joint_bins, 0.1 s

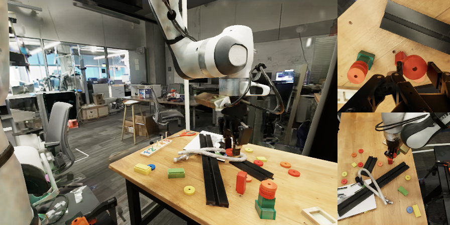R joints -4 12 -1 -130 -2 142 24, 531 -47 146, -2 -2 -100, 46 89 -3, 36. Camera 78 -290 375, 63 75 -22, 76 -65 -3

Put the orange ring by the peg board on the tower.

122 130 125 130 128 128 115 0
